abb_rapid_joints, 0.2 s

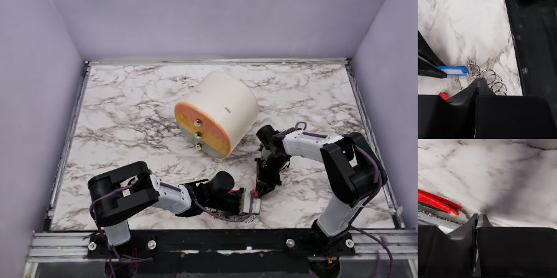R joints 26 100 50 -44 -24 33, 162 -126 14, -24 33 -91, -16 -94 -30, 3. L joints -69 101 35 35 24 20, 100 -96 34, -9 -88 -47, -98 15 -11, 3. Camera -164 38 965, 49 0 -87, -1 -100 0
T_ROB_R: MoveAbsJ [26.1,99.7,50.1,-44.2,-23.5,32.8], vmax, fine, tool0;
T_ROB_R: g_MoveTo 3.5;
T_ROB_L: MoveAbsJ [-68.6,100.5,34.7,35.4,24.1,19.9], vmax, fine, tool0;
T_ROB_L: g_MoveTo 2.7;

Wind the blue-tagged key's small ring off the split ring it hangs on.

T_ROB_R: MoveAbsJ [26.1,99.7,50.1,-44.2,-23.5,32.9], vmax, fine, tool0;
T_ROB_R: g_MoveTo 0.0;
T_ROB_L: MoveAbsJ [-68.4,101.0,34.4,36.8,24.2,19.8], vmax, fine, tool0;
T_ROB_L: g_MoveTo 0.0;
